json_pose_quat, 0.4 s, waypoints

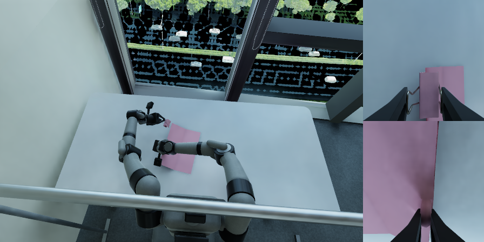R 406 170 70, 32 -5 -94, 18 98 1, 8. L 591 206 102, 38 -68 -63, -14 -71 69, 32. Camera -108 45 1259, 52 2 -85, 8 -100 2
{"right": {"position": [0.406, 0.170, 0.070], "rotation": [0.166, 0.091, 0.982, -0.010], "gripper": 0.008}, "left": {"position": [0.591, 0.206, 0.102], "rotation": [0.379, 0.902, 0.008, 0.207], "gripper": 0.032}}

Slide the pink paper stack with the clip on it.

{"right": {"position": [0.403, 0.167, 0.072], "rotation": [0.169, 0.096, 0.981, -0.017], "gripper": 0.000}, "left": {"position": [0.589, 0.206, 0.099], "rotation": [0.372, 0.905, 0.010, 0.205], "gripper": 0.027}}
